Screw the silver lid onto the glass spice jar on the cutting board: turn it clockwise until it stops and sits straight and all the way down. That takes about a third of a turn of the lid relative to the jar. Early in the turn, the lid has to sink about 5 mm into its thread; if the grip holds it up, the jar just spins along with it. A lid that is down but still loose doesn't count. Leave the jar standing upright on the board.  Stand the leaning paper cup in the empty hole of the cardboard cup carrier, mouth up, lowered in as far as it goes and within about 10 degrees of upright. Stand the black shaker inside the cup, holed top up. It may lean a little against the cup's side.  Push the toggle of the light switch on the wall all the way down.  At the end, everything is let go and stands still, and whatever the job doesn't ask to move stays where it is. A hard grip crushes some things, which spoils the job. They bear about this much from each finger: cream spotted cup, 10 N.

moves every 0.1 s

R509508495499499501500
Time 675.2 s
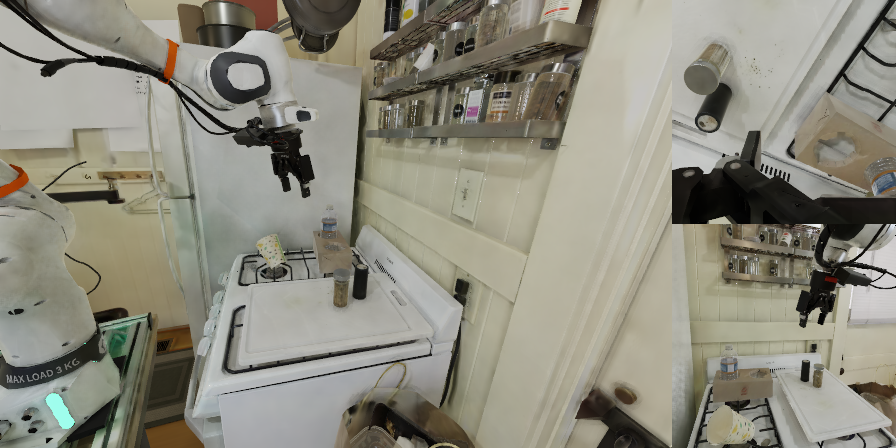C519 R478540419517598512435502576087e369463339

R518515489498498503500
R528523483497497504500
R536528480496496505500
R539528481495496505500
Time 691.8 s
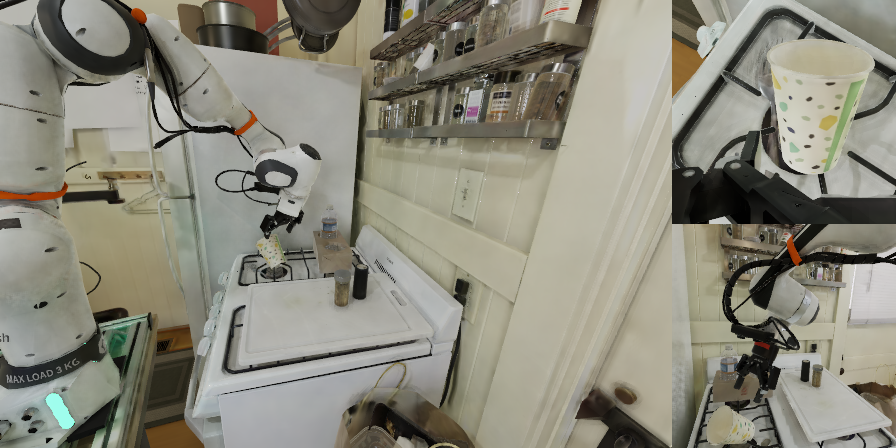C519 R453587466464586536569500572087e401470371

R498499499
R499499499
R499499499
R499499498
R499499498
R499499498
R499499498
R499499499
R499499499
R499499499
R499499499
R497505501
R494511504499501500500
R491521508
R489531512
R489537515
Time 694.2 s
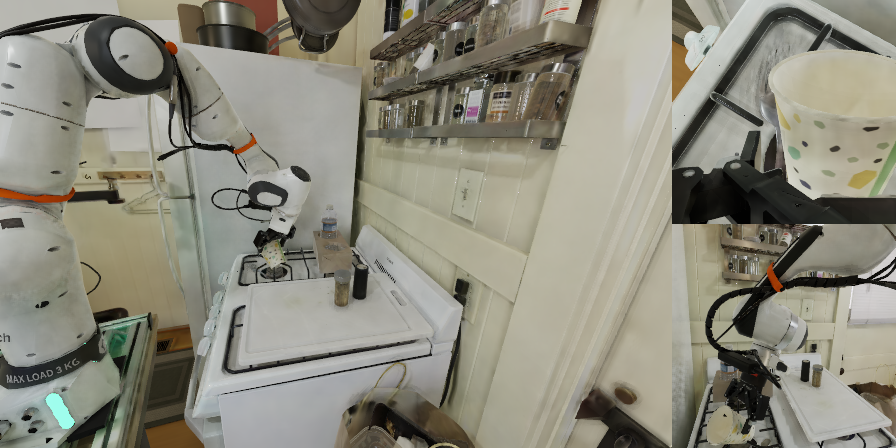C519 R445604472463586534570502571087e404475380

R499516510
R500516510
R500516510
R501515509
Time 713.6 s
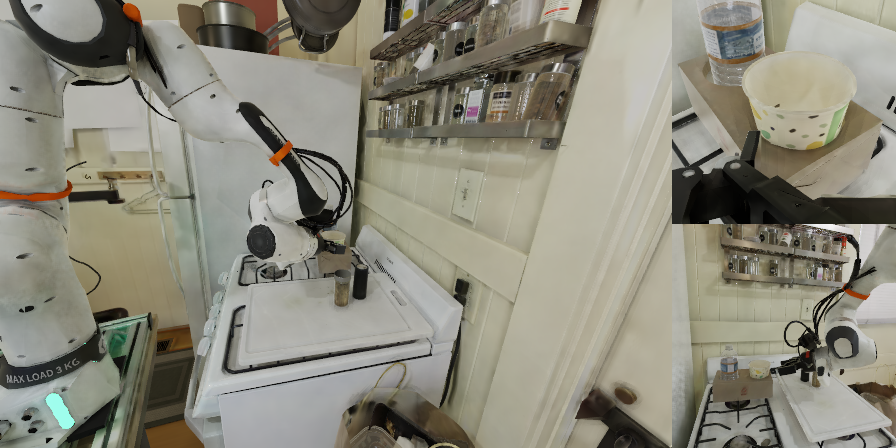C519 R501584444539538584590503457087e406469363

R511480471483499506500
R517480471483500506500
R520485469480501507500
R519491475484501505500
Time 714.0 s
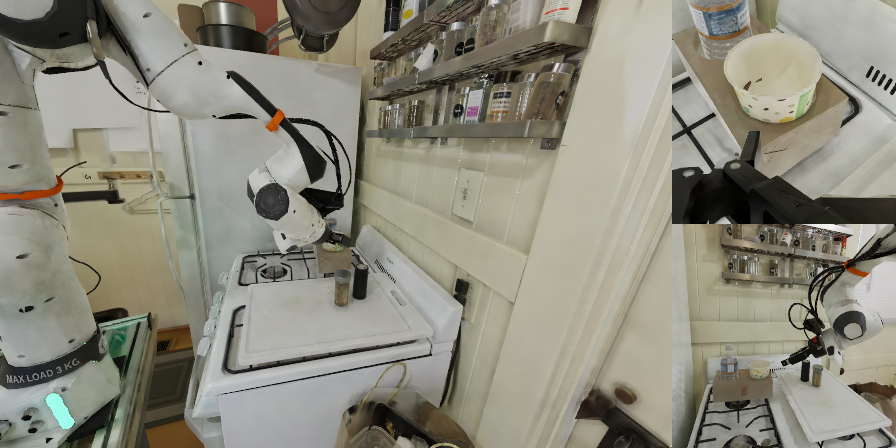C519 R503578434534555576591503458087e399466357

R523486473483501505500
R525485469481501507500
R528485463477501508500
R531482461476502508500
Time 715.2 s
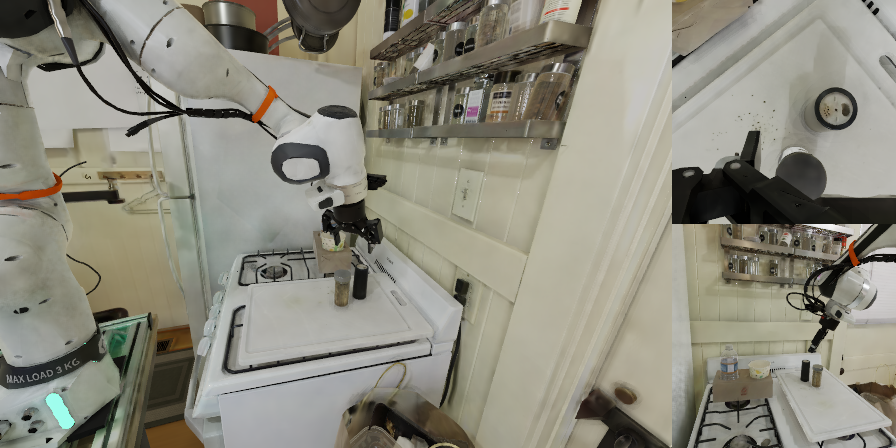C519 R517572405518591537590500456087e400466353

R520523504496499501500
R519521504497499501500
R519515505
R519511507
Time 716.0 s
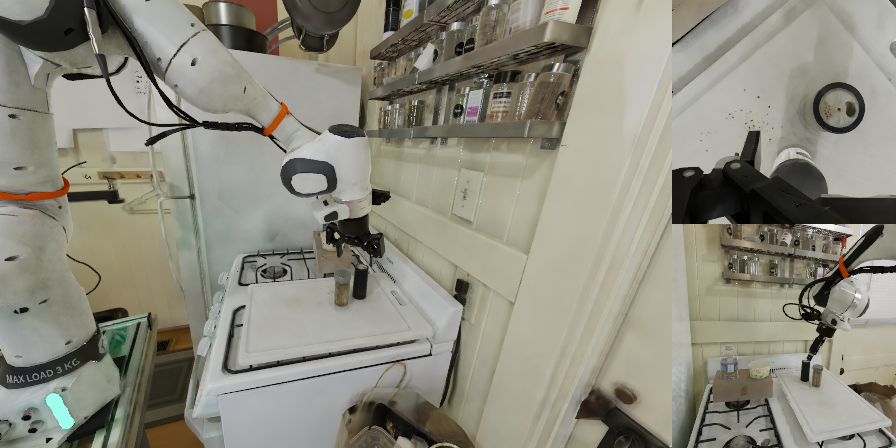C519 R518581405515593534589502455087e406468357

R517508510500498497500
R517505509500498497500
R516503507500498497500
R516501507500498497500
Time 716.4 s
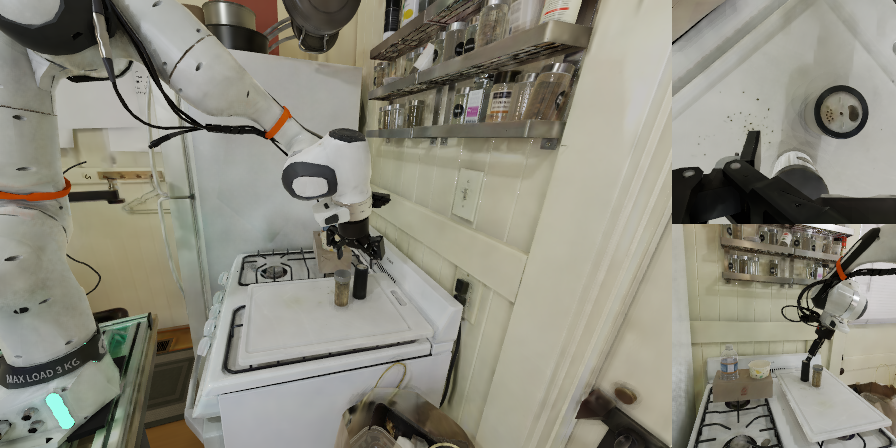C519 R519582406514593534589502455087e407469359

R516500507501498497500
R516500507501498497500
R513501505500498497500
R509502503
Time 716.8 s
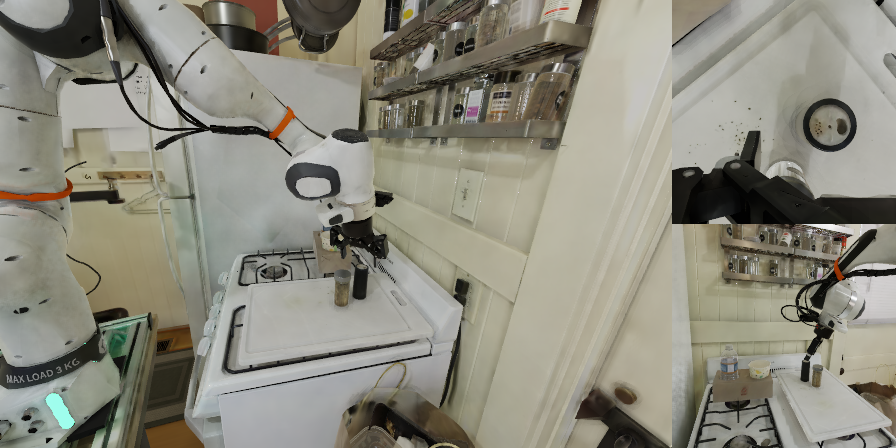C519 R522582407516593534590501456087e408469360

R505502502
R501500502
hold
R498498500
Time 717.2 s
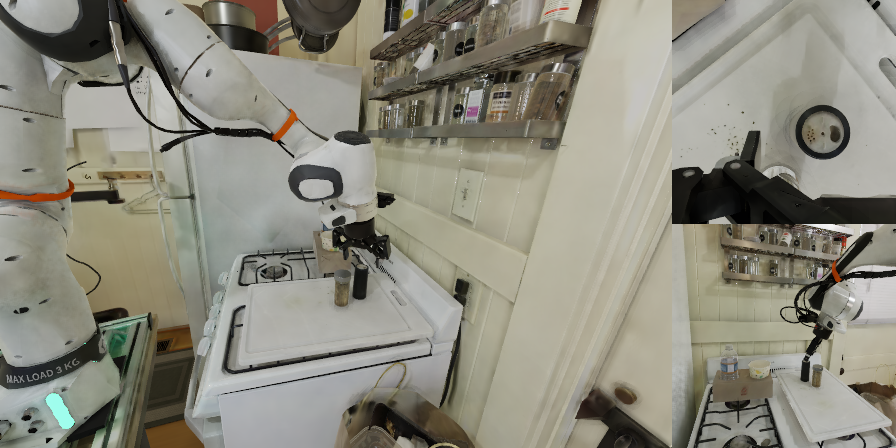C519 R523583408517593534590500457087e409470360

R498498500
R498498500
R498499499
R498499499
R498499499
R498499499
R498499499
R498499499
R498499499
R498499499
R498499499
R498500499
R497501499
R497501499
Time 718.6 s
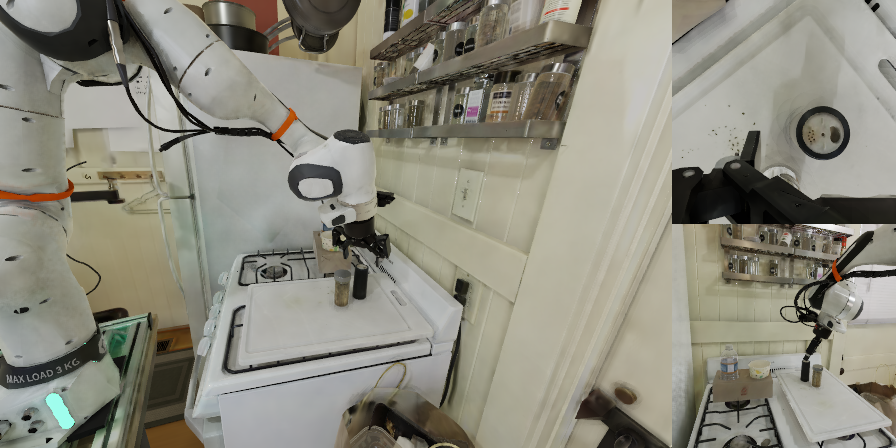C519 R523582408517592534590500457087e409470360

R498501499
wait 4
R501503501
R501506502
R502508503
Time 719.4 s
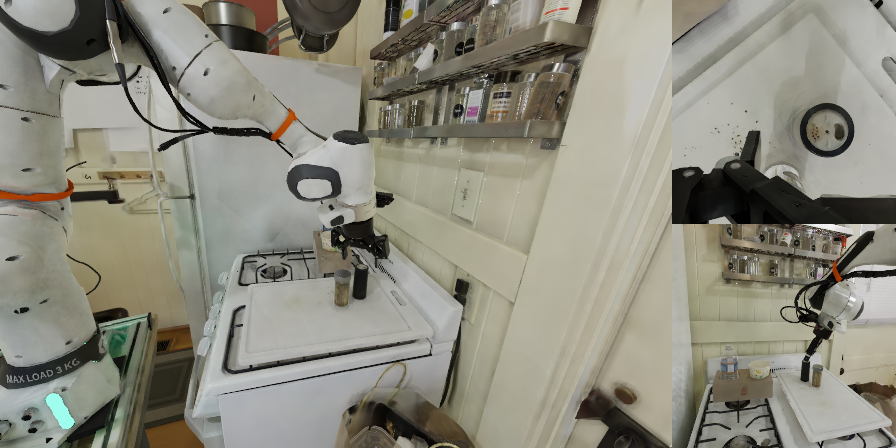C519 R522583408516592534590500457087e409470360

R503510504
R504512504
R505514505
R505513504
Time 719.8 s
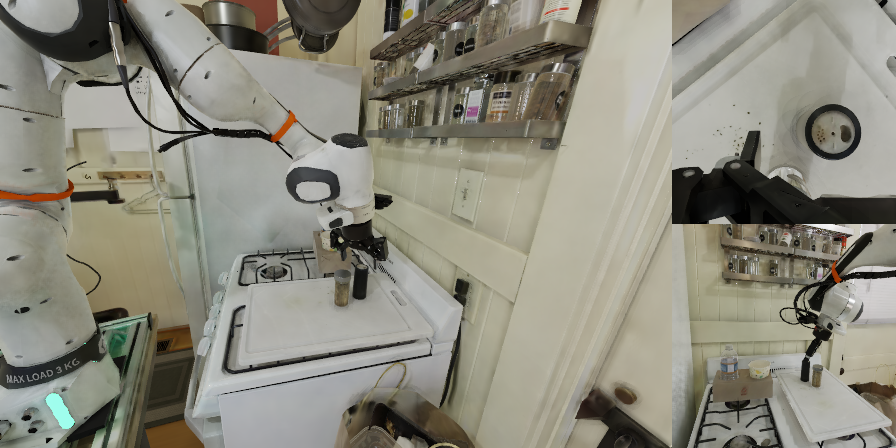C519 R522584408516592535590500456087e409470361

R506511503
R506508503
R506506503500499500460
R505505503500499500460
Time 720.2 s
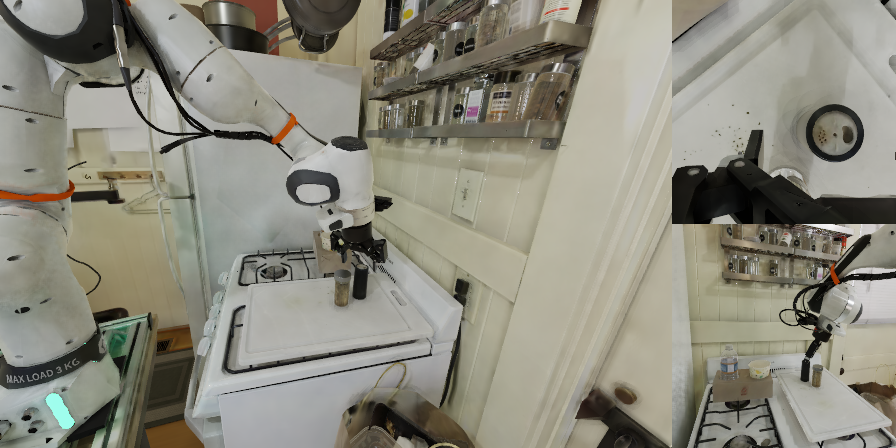C519 R522585408516592534590500456079e410470361

R505505503500499500460
R506505503500499500460
R506503502500500500460
R506502501500500500460
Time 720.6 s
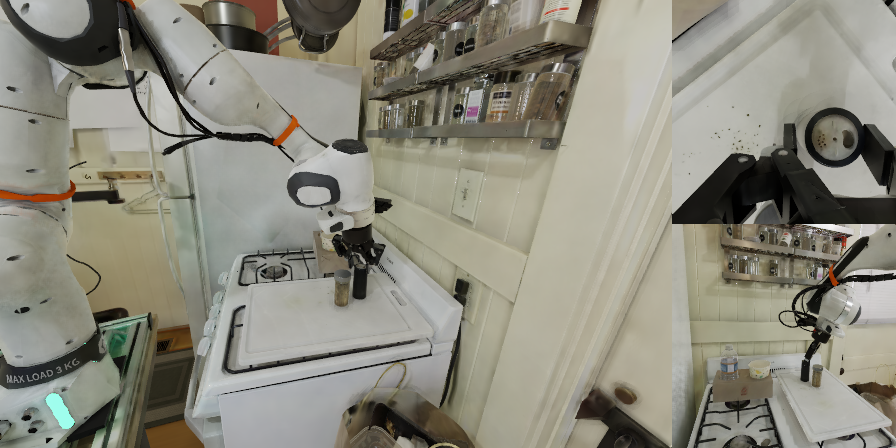C519 R522587409516593534590500457042e411471362

R505500500500500500460
R503499500500500500462
R501499500500500500462
R500499500500500500462
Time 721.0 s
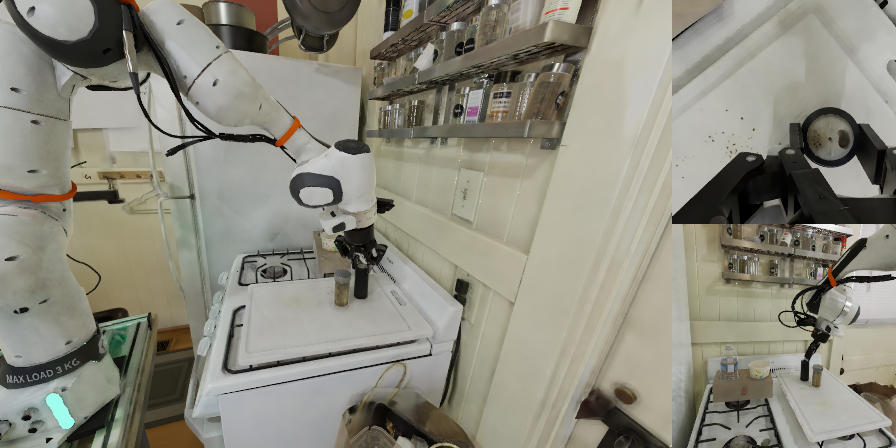C519 R524587409517592534590500457038e411471362

R499499500
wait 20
R499492499
R499484499
R498461499
R498441499
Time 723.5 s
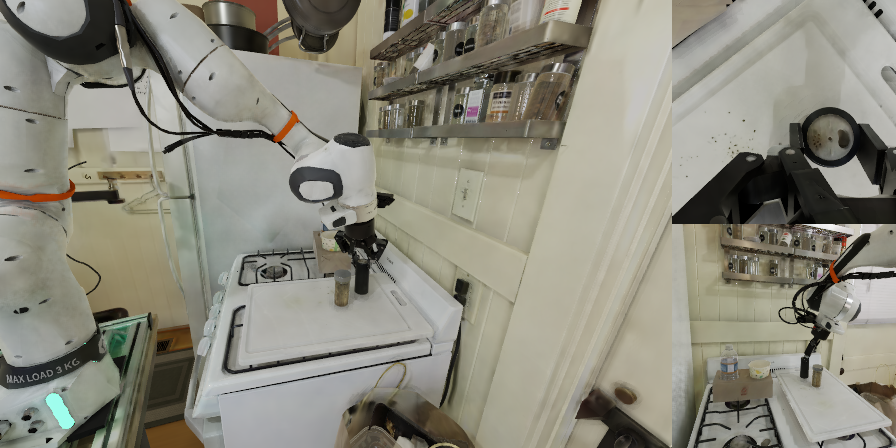C519 R524581410517592535591499458038e409470361

R496427504
R493421509
R488439520499498502490
R484459530499495502490
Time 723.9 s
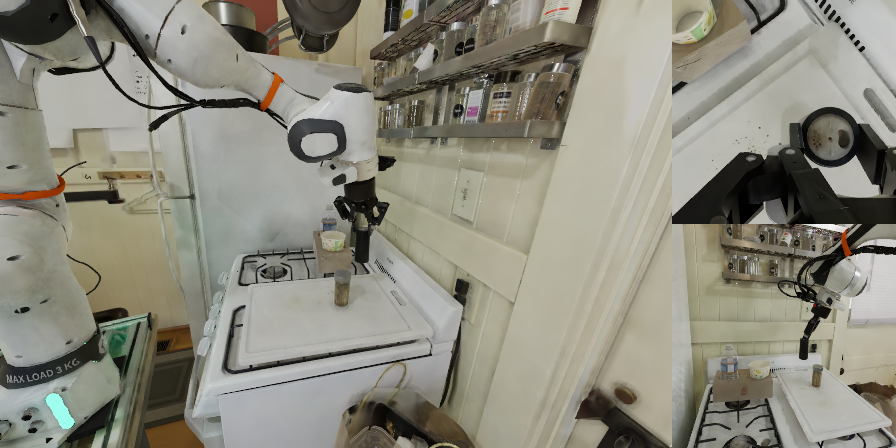C519 R521557415516592537592500461038e401466355

R484477536498493502490
R489491528497495502490
R490498531497495501490
R490501534498494501490
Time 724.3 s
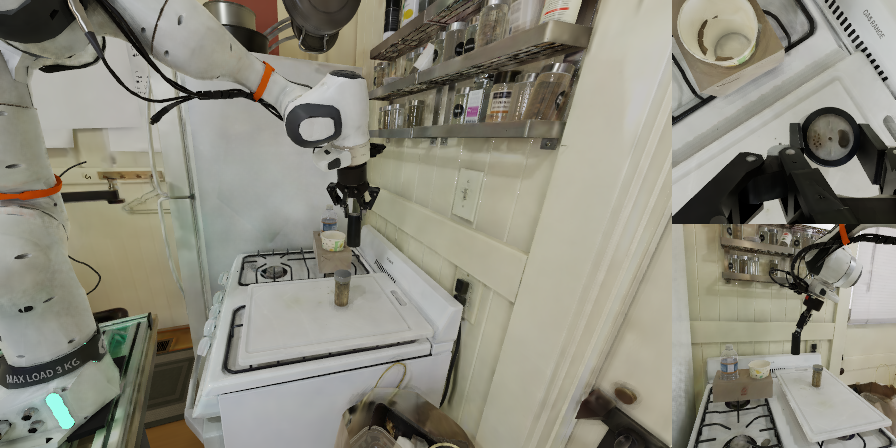C519 R516554424513592538594500467038e400466355

R488502540498493501490
R492503533498495501490
R492504535498495501490
R492505537497496501490
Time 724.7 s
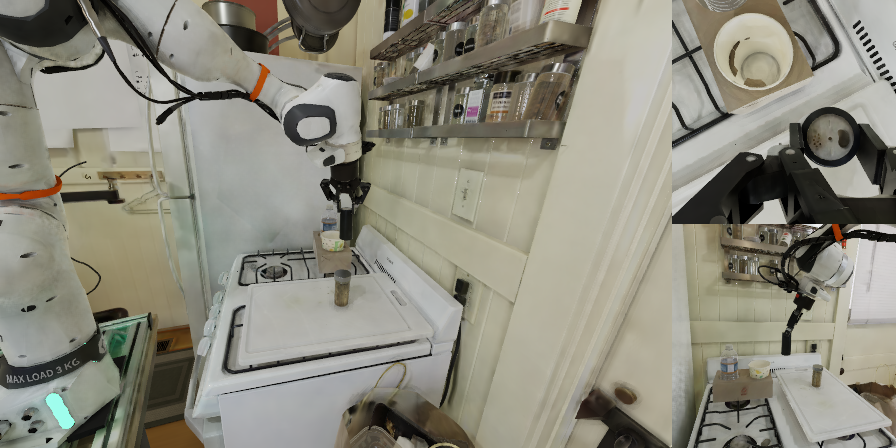C519 R511553434511592539597499474038e399466358

R491506540498496501490
R490507544498498501490
R491509542
R494509538
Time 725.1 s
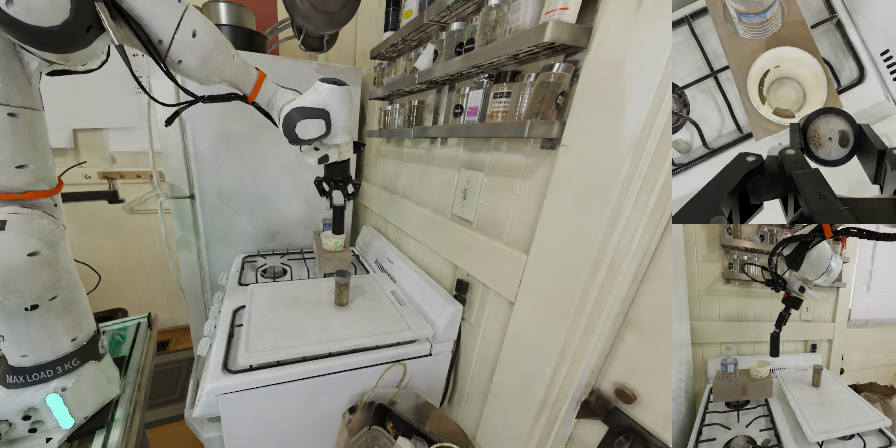C519 R506553446508592539598501478038e400467361

R500508526497502500490
R504507522498502500490
R505507520498503499490
R505507520498503499490
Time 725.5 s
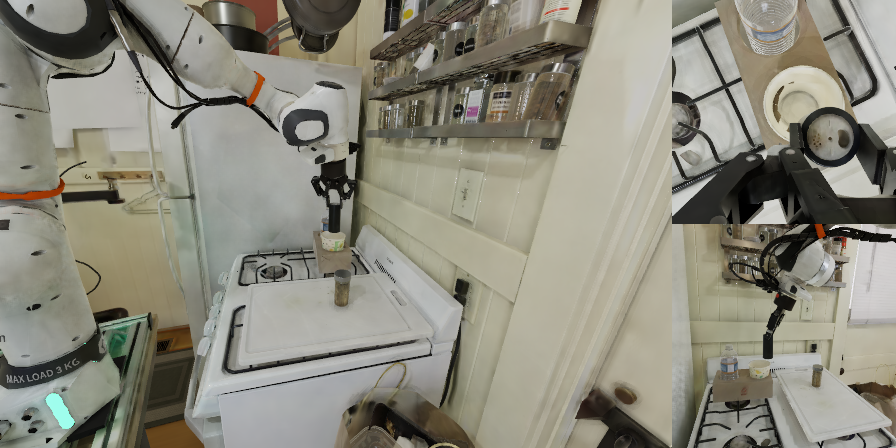C519 R503554452507592538598501479038e401467363

R504507519498502499490
R505507518
R506506516
R507506515499503499490
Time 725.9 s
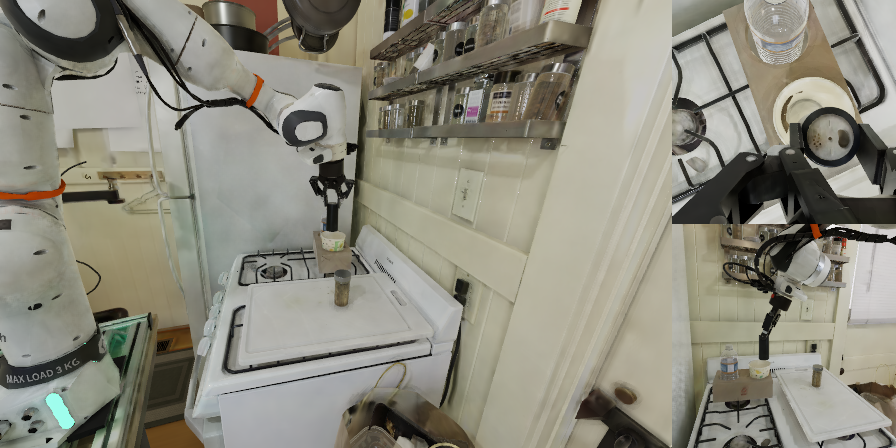C519 R502555456507592538598502479038e401468364

R507506515499503499490
R506506515499503498490
R507506513499503498490
R508506510499502498490
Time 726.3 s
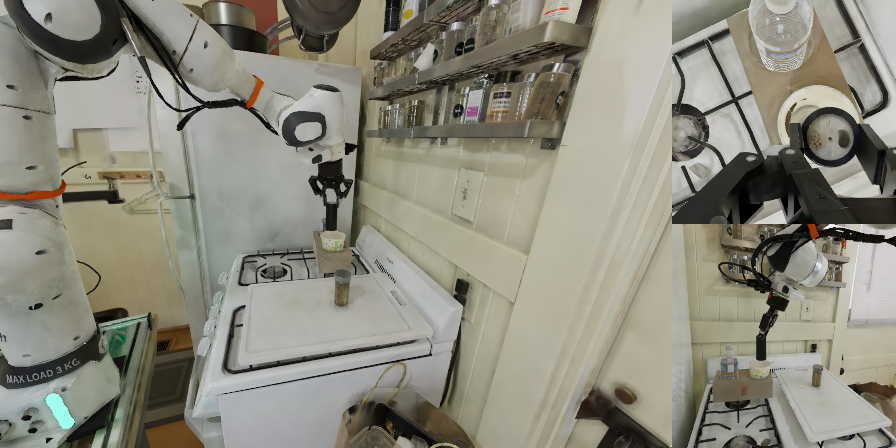C519 R501555458507592538598502479038e401468365

R509506508
R510505506
R510505506
R510505506
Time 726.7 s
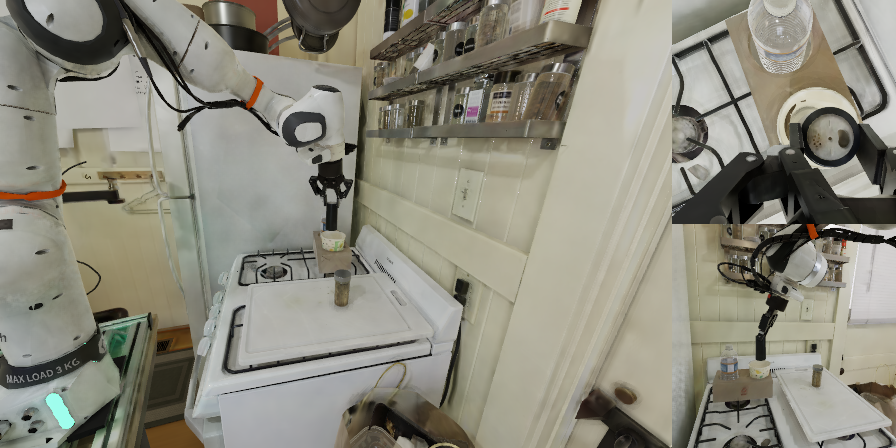C519 R502555458508592538598501478038e402468366

R508505506
R505504505
R503502503
hold
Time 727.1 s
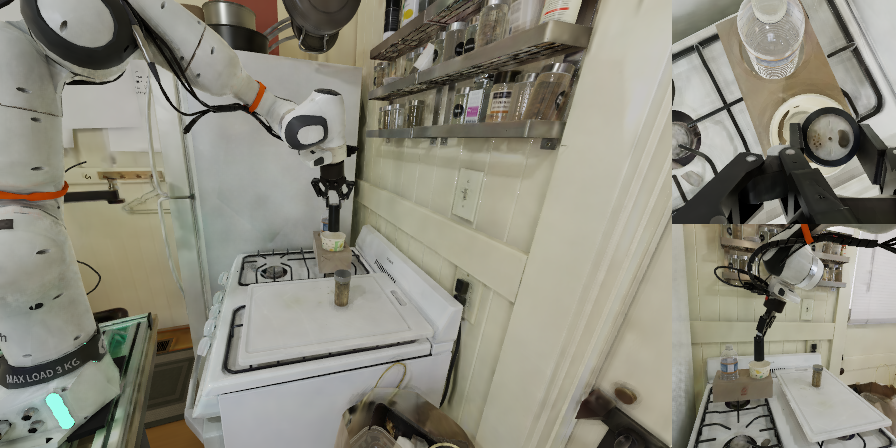C519 R503557460509592537597500477038e403469367

R500498499
R499498498
R499499498
R499499497
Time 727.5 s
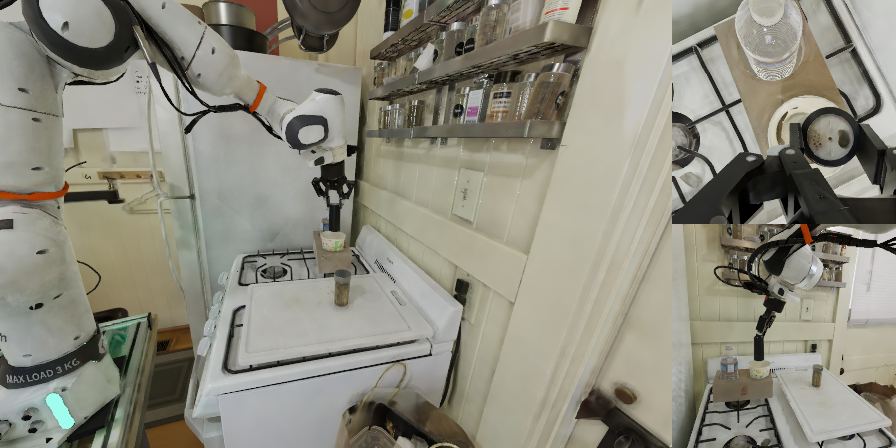C519 R504556460509592537597500477038e403470368

R498499498
R498499498
R497499499
R497499499
R497499499
R498499498
R498500498
R498500498
R498501498
R498501498
R498501498
R498506498
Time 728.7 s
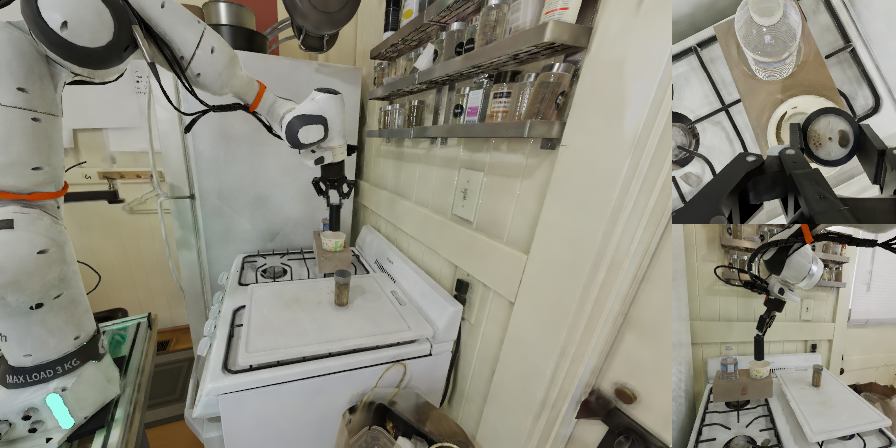C519 R504556460509592537597500477038e403469367

R498511498
R499523498
R500533499
R502541502
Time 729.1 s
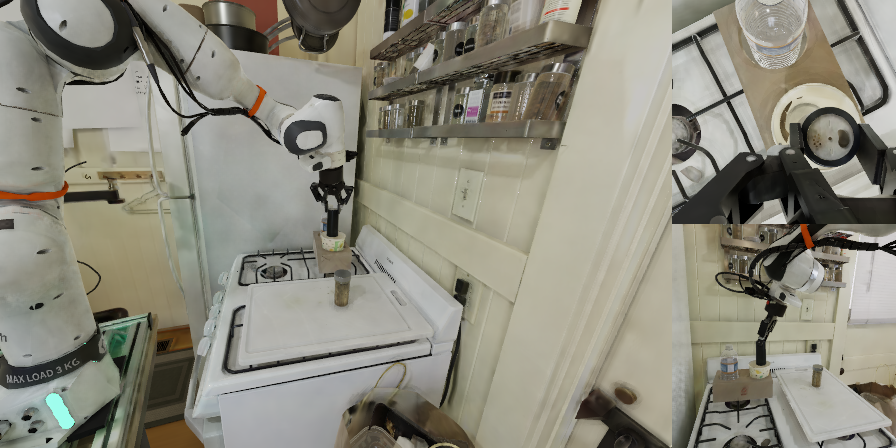C519 R502562458508593535597500476038e403470368

R503546505
R504546507
R505541509
R505534509
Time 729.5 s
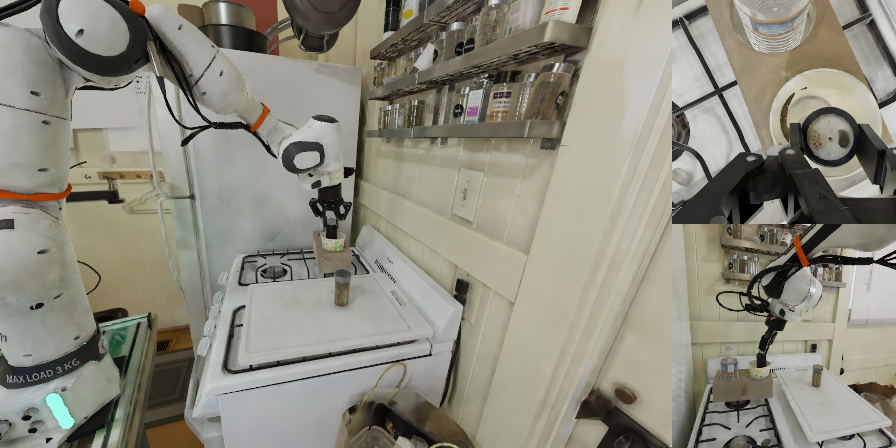C519 R502574457508594534597500476038e406471371

R505527509503500499490
R505522508503500499490
R505518508503499499490
R505516507503499499490
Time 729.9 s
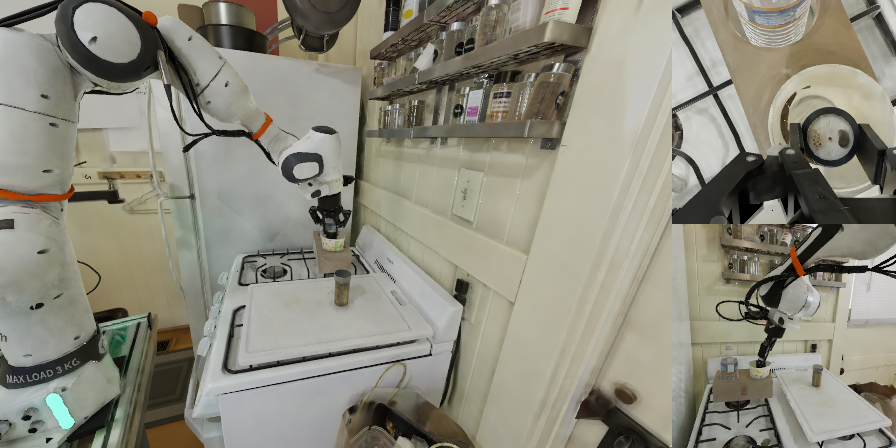C519 R502580458508594534597500476038e407473373

R505515507503499499490
R506514507503500499490
R505515506503500499490
R505515506503499499490
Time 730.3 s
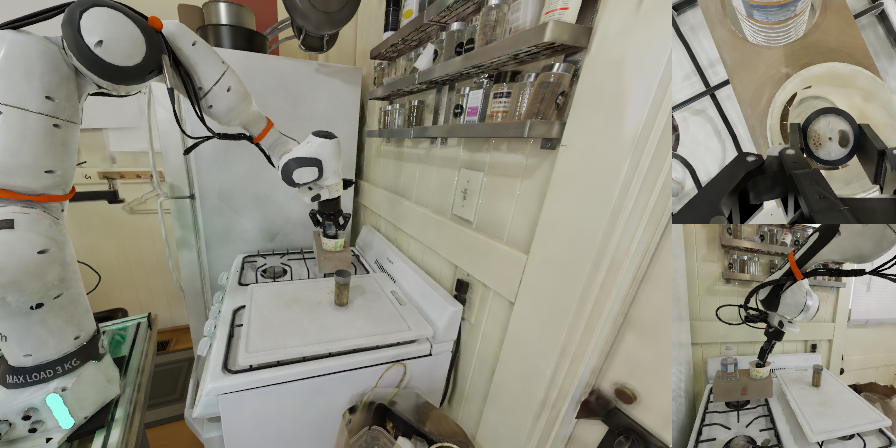C519 R502583458509593534597500476038e408473374

R505512506503499499490
R505509506
R505507506
R505505506
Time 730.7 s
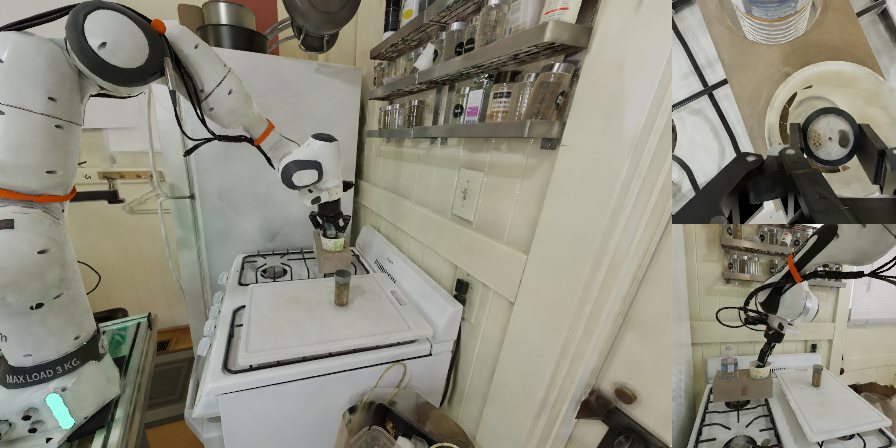C519 R502584458509593535597500476038e408474374

R505505506
R505505504
R504504503
R503501502
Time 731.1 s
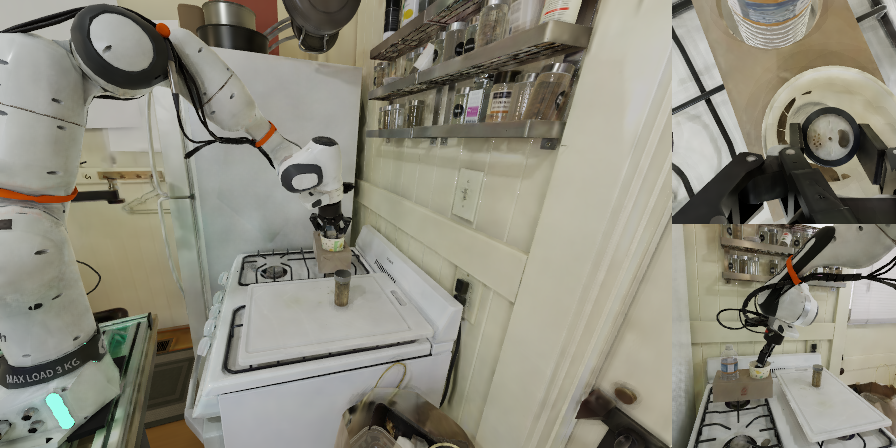C519 R503586459509593537597500477038e409475375

R502499502
R502498502
R501498502
R501498502
R501499501
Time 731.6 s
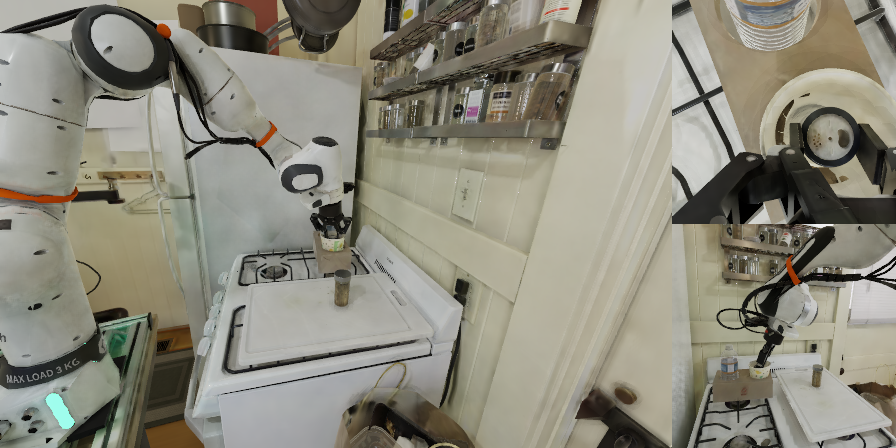C519 R503586459509592537597499477038e410475375

hold
hold
hold
R500500500500500501514
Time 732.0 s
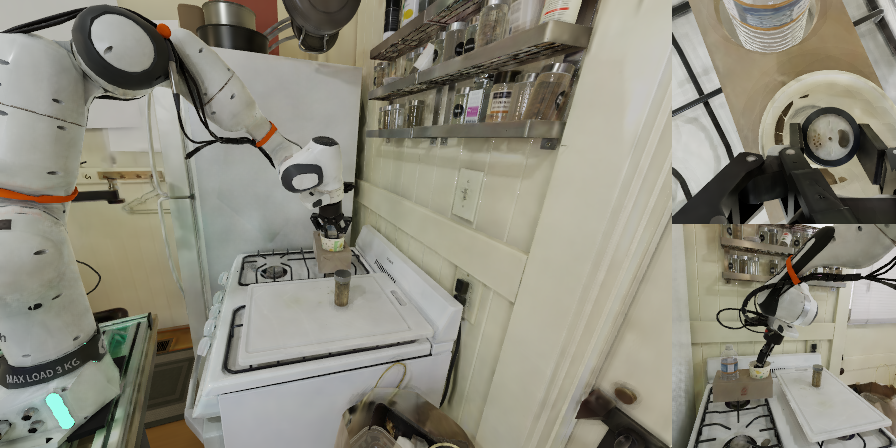C519 R503586459509592537597499477038e410475375

hold
hold
R499501500500500501496
R498501499499500501492
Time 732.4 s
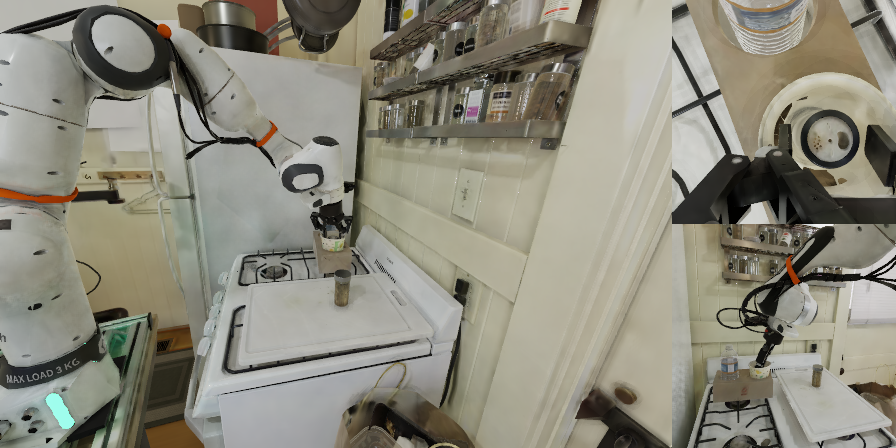C519 R504585460510592537597499477046e410475375

R498501499499500501492
R498501499
hold
hold
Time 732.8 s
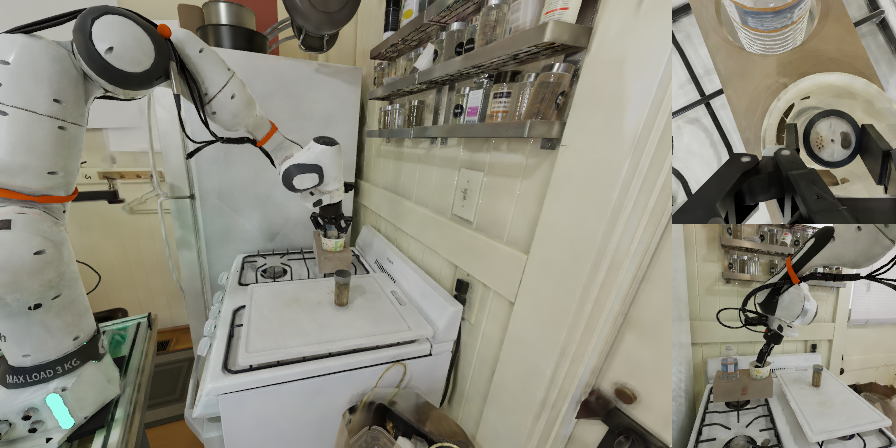C519 R503585460509592537597500477043e410475375

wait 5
R501497499
R501494499
R501490499
R500486499
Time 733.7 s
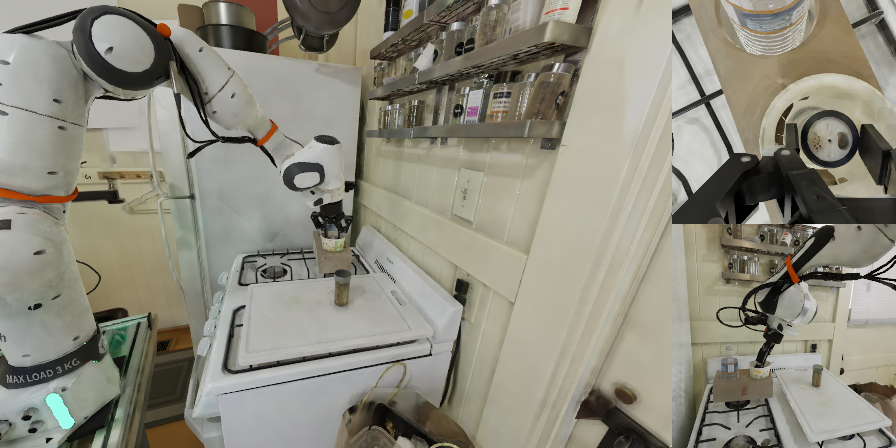C519 R504585460508593537597500477043e410475375

R499475499
R498465498
R497451498500500500540
R496441497500500500540
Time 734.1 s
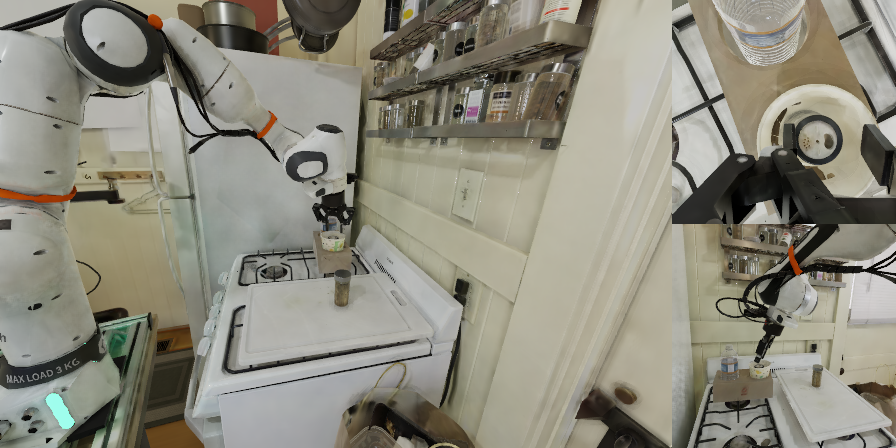C519 R505576460508593537597501477050e408473373

R502442489500499496540
R508447481500497492532
R515460472499495486523
R519471466499493482514
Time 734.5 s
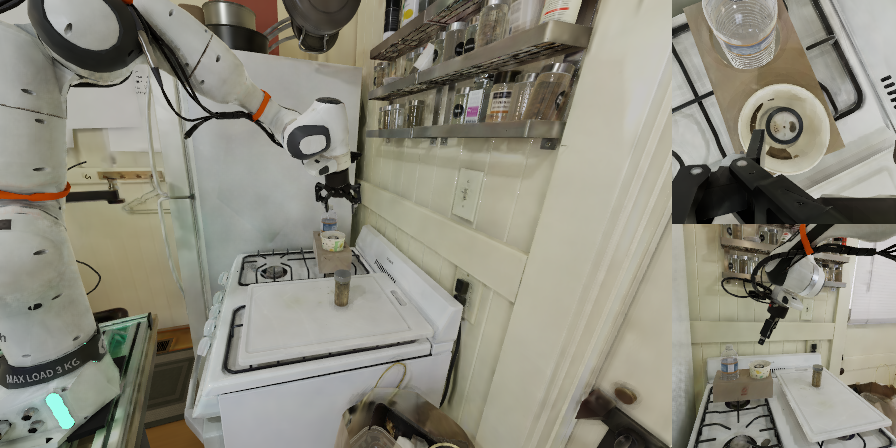C519 R510560456515592536598492479084e404470368

R513483471499493483505
R514487469499492482500
R516487467499491480500
R514487468500492482500
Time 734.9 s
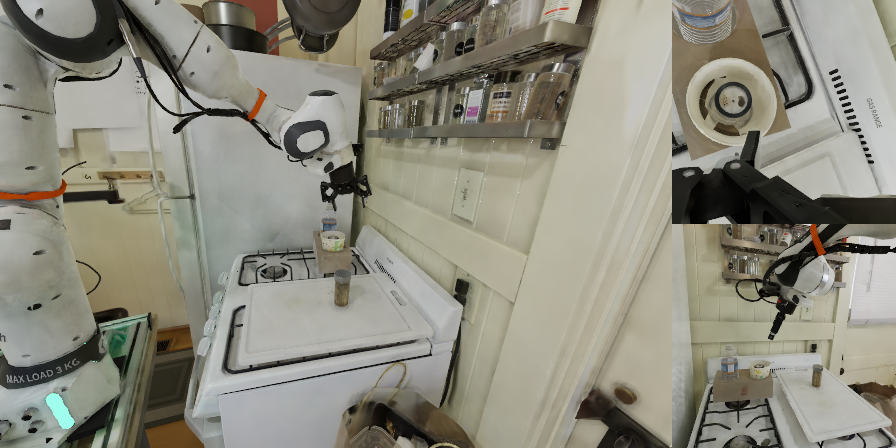C519 R518555447529588537596474486087e402468363

R516486465500491481500
R517484463500491479500
R514485467499491481500
R514485465499491481500
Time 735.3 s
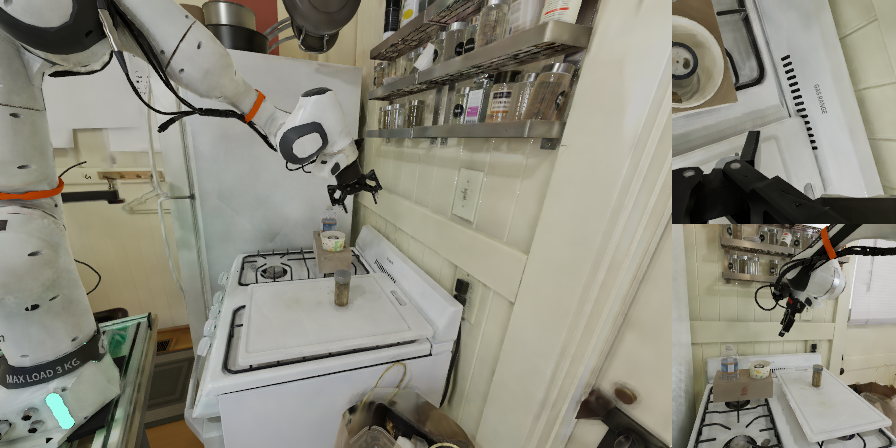C519 R525552438540583538591459493087e400467360

R515483465499491480500
R513484468500492482500
R514484467500492481500
R516483465500491480500
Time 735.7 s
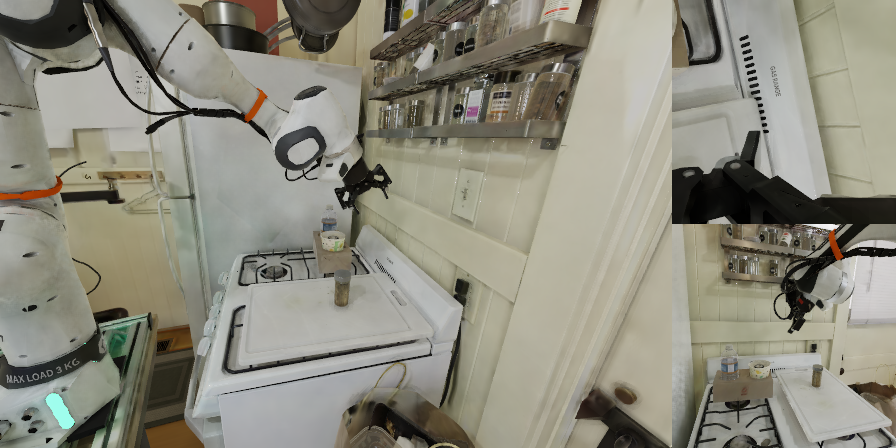C519 R534547429552574542581442501087e400466358

R514485468500492481500
R514485466499493481500
R508489474499495485500
R509488474498495485500
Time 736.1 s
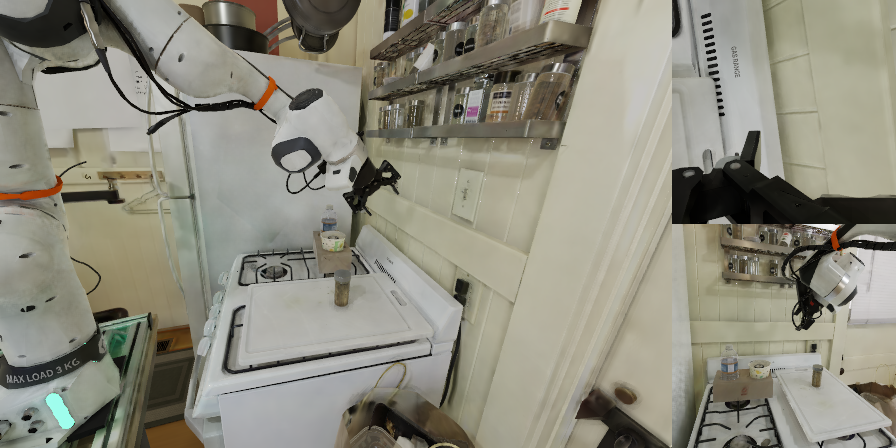C519 R539544422559567545573432505087e400466357

R507490479498497488500
R509488479498497488500
R513487476498497486500
R512488478498497487500
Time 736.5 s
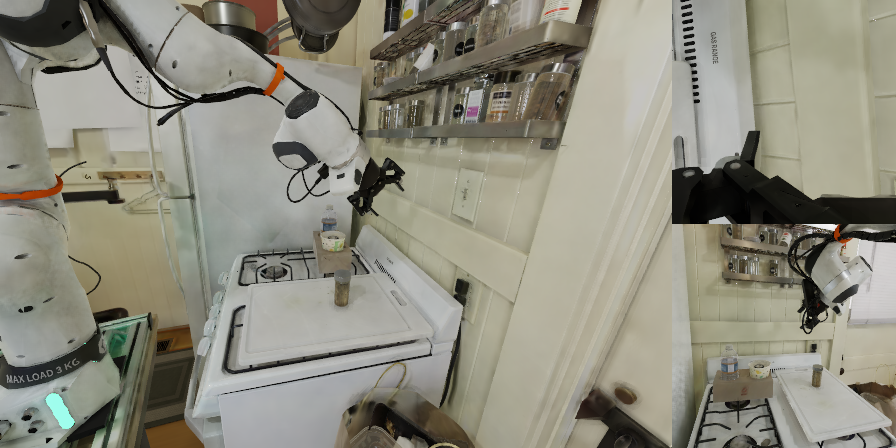C519 R542541417564560548565424509087e400466357

R517487472498497485500
R514491477497498488500
R513493479497497489500
R517493477497496486500
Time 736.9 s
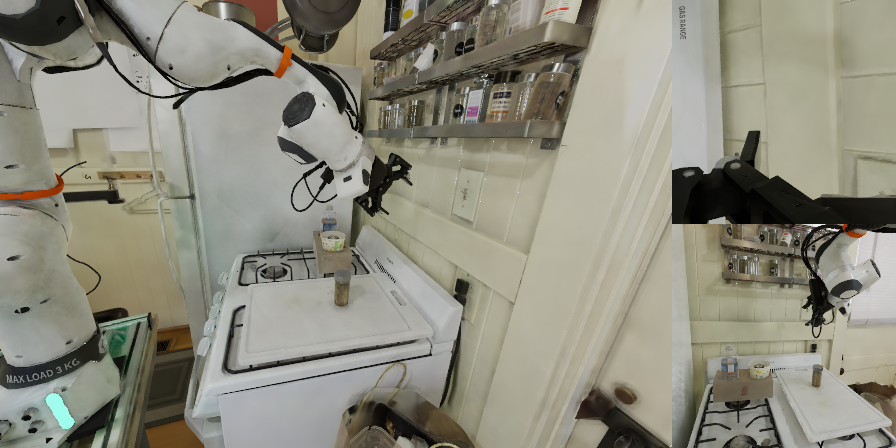C519 R546537412569552550555417511087e400466356

R514496480498497488500
R521495473497496484500
R517498477497497487500
R522498472497497488500
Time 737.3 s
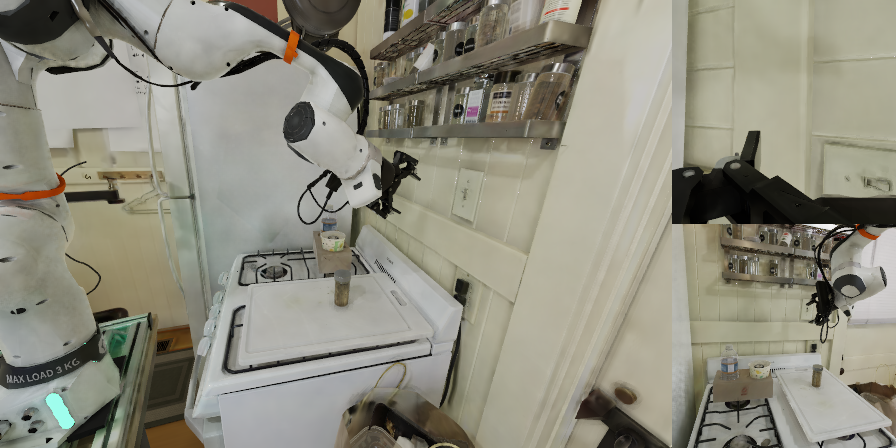C519 R551533407572542555542410514087e402466355

R524499471497498490500
R524499471497499491500
R518503478497500494500
R516505482497501495500
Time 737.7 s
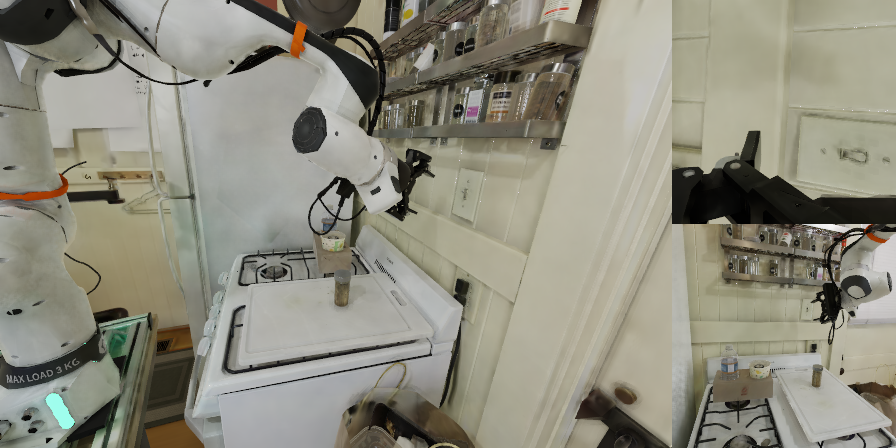C519 R557530400574536557534407516087e405467354

R514506485497501495500
R514506485498501495500
R513507484498501496500
R512507484498501497500
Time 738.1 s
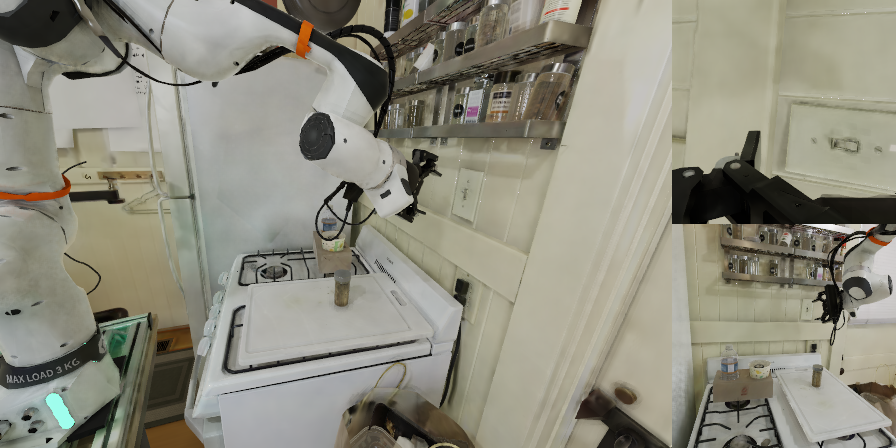C519 R560530398574533558529406517087e407468354

R511507485498501497500
R510507486498501497500
R509508487498502497500
R509508487498502498500
